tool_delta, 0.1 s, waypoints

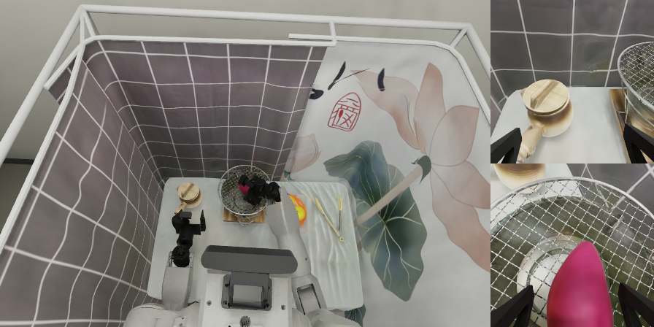R 29 1187 527, -52 76 39, 43 -16 89, 75. L -212 1162 408, 5 34 94, 100 0 -5, 89. Camera 1389, 1 87 49, 100 -2 0

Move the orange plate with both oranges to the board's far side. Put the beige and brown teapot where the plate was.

R501500498501500500503 L498498501
